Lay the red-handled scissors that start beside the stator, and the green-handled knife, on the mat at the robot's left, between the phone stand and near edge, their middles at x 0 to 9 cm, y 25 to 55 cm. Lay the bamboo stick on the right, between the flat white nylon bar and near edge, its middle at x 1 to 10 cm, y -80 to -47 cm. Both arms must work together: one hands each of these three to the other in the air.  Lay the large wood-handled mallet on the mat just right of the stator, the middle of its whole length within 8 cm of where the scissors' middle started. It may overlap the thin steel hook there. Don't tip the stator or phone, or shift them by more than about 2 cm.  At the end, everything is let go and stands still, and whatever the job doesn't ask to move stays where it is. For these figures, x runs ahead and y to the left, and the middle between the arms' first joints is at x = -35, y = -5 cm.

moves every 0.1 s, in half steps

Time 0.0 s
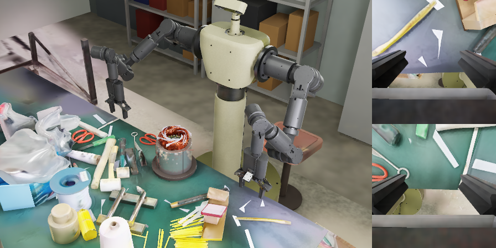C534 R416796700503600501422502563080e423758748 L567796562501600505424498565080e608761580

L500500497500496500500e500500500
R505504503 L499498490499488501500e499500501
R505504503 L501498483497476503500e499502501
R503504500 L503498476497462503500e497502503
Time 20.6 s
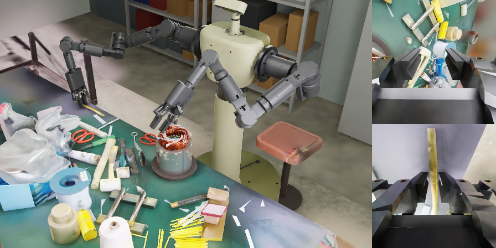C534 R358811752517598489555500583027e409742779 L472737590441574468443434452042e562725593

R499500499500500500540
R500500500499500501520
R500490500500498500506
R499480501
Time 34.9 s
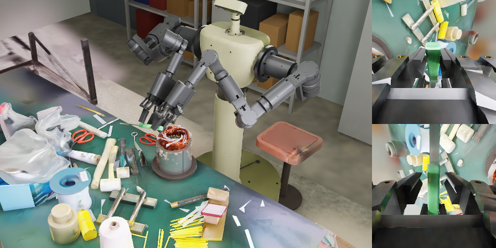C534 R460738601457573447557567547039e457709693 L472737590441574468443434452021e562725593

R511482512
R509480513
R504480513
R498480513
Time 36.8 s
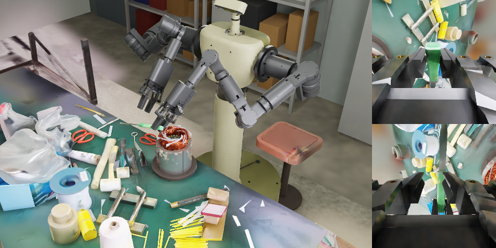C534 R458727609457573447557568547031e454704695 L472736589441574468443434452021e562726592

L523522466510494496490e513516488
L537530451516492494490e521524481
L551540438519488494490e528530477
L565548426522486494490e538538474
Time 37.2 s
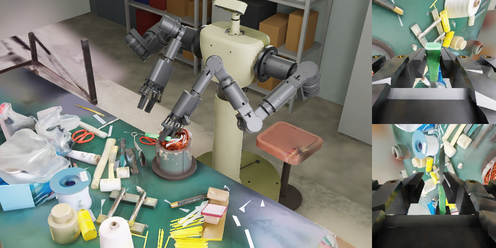C534 R458727609457573447557568547031e454704695 L481743577446580473445442440021e568731588

L578556419526484493490e544542471
L591560416529482493490e550544471
L604562412530482495490e558548472
L616566414530480497490e564550475
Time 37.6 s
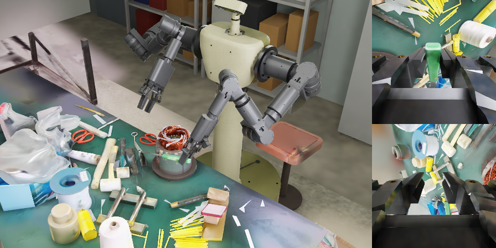C534 R458727609457573447557568547031e454704695 L502756558453587484452460422021e579740582

L629566416528478499490e571552477
L639564424528478499490e573548480
L647562430527478500490e577546484
L650556440524478503490e579544489
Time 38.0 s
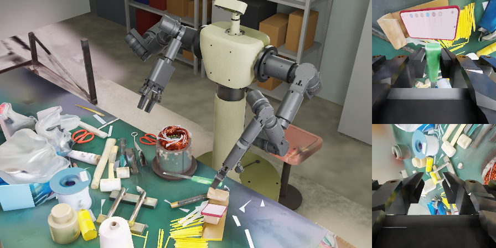C534 R458727609457573447557568547031e454704695 L532770543454589495465477409021e595751578

L654550447520478504490e580542493
L655542457515478505490e579538499
L653534467514476506490e576534501
L649528474511478506490e573528504
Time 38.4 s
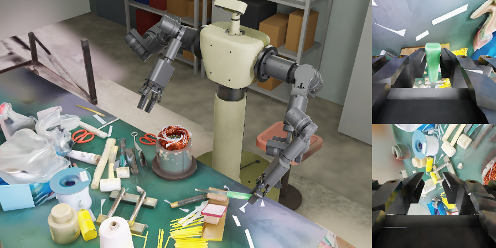C534 R458727609457573447557568547031e454704695 L565778534451587497481487403021e611758578

L643520482505480506490e572522505
L632512489503480506490e566520508
L619508495500482506490e559514509
L606504499498484504490e553512509
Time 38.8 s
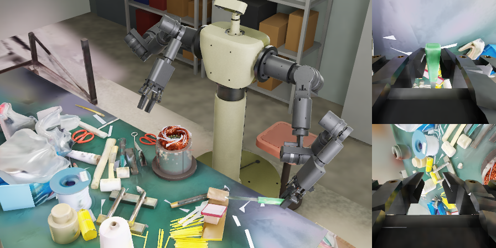C534 R458727609457573447557568547031e454704695 L593781532448585492495487401021e625762579

L593502502497488503490e546506507
L578498503497490503490e538504506
L561496505499490501490e528502504
L544496504499494501490e520502504
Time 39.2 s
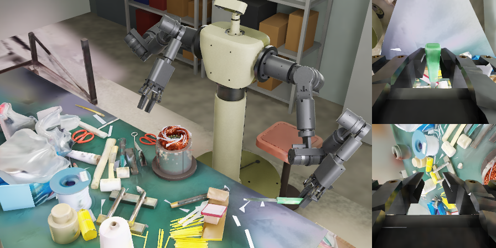C534 R458727609457573447557568547031e454704695 L608780532448584486503485401021e632763580

L524498503e513502502
L508500500e504502502
hold
hold
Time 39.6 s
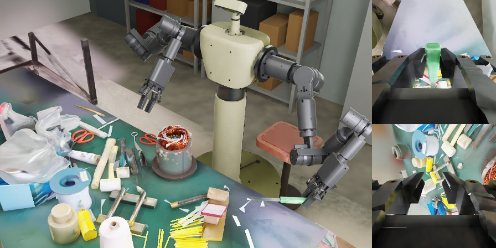C534 R458727609457573447557568547031e454704695 L610780532447584485503485401021e634763580

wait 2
R498512507503500497500e496508501
R492546524510498493500e486532505
R483588547519496485500e472564511
R481622571527496479500e465592521
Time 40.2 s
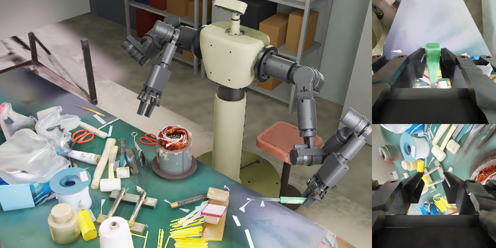C534 R456740616464581454560558555031e450714697 L611780532447584485503485401021e634763580

R478648595531494475500e464614532
R480662618534494475500e466630546
R488668637535494474500e477638561
R495664653537494472500e485636573
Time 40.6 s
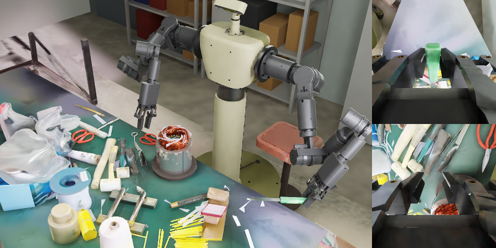C534 R453770638481594472564534569031e445737705 L611780532447584485503485401021e634763580

R502650657534494475500e493626582
R506626653531494480500e500606584
R510602639526494484500e504586577
R508572608522496488500e507560561
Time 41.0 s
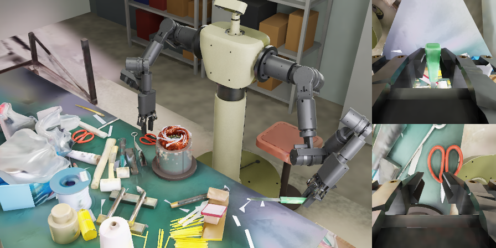C534 R454799673497600496564505577031e444761723 L611780532447584485503485401021e634763580

R508542566513498494500e505534536
R503516524e502514514
R501504504
hold
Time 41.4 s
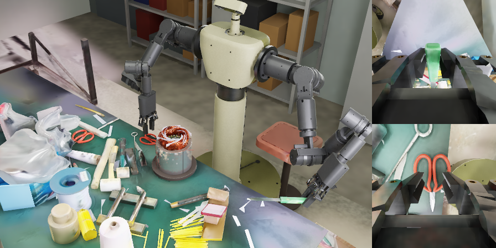C534 R455802678499600499563501578031e445765727 L611780532447584485503485401021e634763580

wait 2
R497508500 L501510501
R494516500 L503522503503500497490
R494520500 L505526503504502496490
R494522500e475496520 L505526503503504497490e530512516
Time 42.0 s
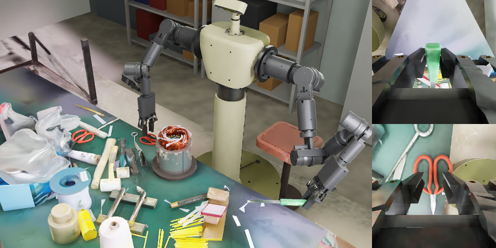C534 R454806678499600499563501577031e444766729 L612784533449585488501487401021e635765582

R496522501e472494523 L505526503506502497490e536512516
R496522501 L507526505506502497490
R497524500 L507526502504502496490
R500524500 L505528503504502496490
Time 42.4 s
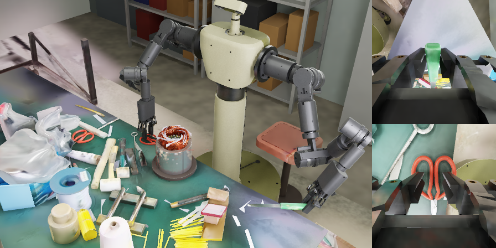C534 R453810678499600499563501577031e441766732 L613790534450586492499491400021e640767585

R500520500 L505528503503504497490
R500516500e484496512 L505526503504504499490e526506511
R500512500e481492512 L505526503506502497490e529504511
R500510500 L505526503504502496490
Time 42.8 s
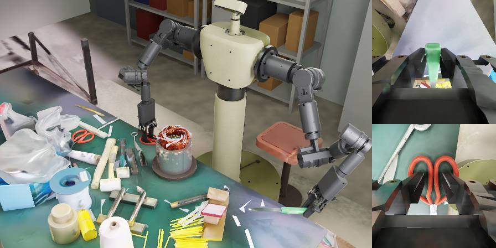C534 R453814678499600499563501578031e439766734 L614795534452588495497493400021e644768587

R500506500500498500469 L505526503504502496490
R500502500500498500469 L505526503506502497490
R500500500500500500481 L507526502506502497490
R500500500500500500482 L507526502503502497490
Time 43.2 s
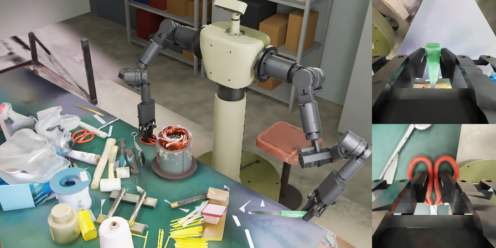C534 R453814678499600499563501578019e439766735 L615801535454589500495497400021e646769588

R500500500500500500482e487492504 L505526503503502497490
Re484490503 L505526503506504497490
R500490500 L504526502
R500482500 L501528501
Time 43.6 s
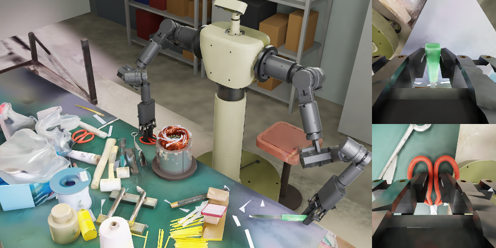C534 R453814679499600500563501578019e437765735 L616807535455589503493500400021e647769589

R497480500 L501524501
R499478499 L501522501
R497478497 L500518500
R495478494e479476492 L500514500
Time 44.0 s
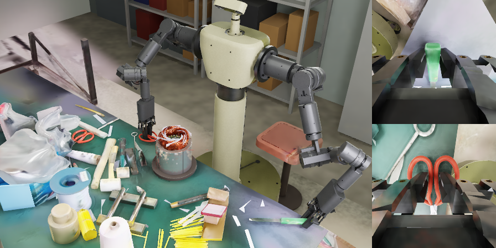C534 R453809678499600499563501578019e436762733 L616811535455589503493500400021e647771591

R490478492500504500490e475472493 L500508500501500499522
R488480492 L500502500501500499522
R488482489 L500500500500500500521
R488484489500502500490 L500500500500500500507
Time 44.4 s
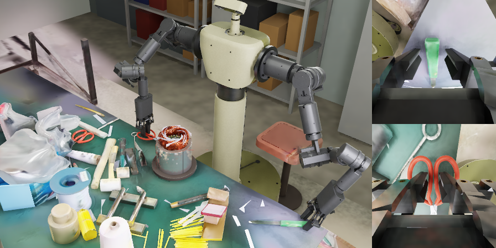C534 R450805676499600500564501577019e433758730 L616812536455589504493501400042e647771591

R488484489 L500490500
R488484489500504500490 L500480500
R488484489e481474493 L499476499
R488482489e479472495 L500476500
